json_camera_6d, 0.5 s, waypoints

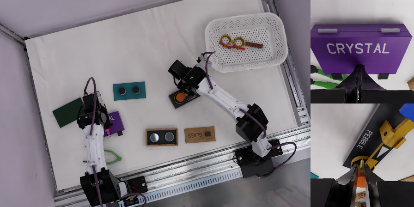R 130 -62 1262, 9 -6 99, 84 54 -4, 5. L -215 93 1264, -3 1 100, 94 -33 4, 0. Camera 1322, 0 -9 -100
{"right": {"position": [0.130, -0.062, 1.262], "rotation": [0.539, -0.837, -0.094, 0.838, 0.544, -0.041], "gripper": 0.005}, "left": {"position": [-0.215, 0.093, 1.264], "rotation": [-0.328, -0.945, -0.004, 0.944, -0.328, 0.035], "gripper": 0.000}}

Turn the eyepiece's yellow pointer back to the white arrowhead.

{"right": {"position": [0.141, -0.053, 1.260], "rotation": [0.765, -0.634, -0.113, 0.630, 0.773, -0.070], "gripper": 0.001}, "left": {"position": [-0.215, 0.093, 1.264], "rotation": [-0.328, -0.945, -0.004, 0.944, -0.328, 0.036], "gripper": 0.000}}
